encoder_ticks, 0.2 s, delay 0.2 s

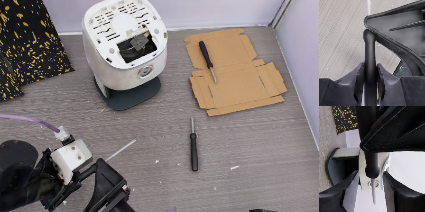R joints 80 98 36 62 36 -87, 195 85 206, 71 70 0, 4 -4 100, 35. L joints -39 48 52 -47 11 10, 168 133 217, 43 -61 -66, -82 -58 0, 20. Camera -2 2 866, 47 -7 -88, -3 -100 7
2960,3163,2461,2751,2459,1056,35,1600,2595,2642,1516,2172,2166,20

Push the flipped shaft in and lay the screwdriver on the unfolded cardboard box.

2924,3145,2424,2776,2368,1051,36,1599,2598,2641,1502,2172,2166,0
